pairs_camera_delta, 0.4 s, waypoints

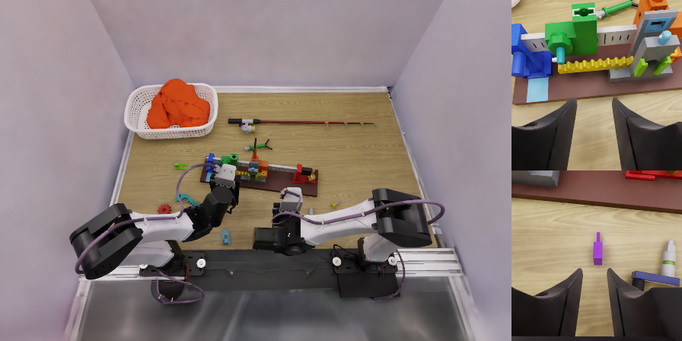R 90 145 927, 0 -47 88, 100 2 1, 27. L -87 46 964, 22 -64 74, 97 21 -11, 41. Camera 938, 1 -49 -87

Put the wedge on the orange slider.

R: position x=+3 y=-7 z=+35 rotation rx=+0.4 ry=+1.1 rz=-0.2 grip=+1 | L: position x=+0 y=+0 z=+0 grip=+1
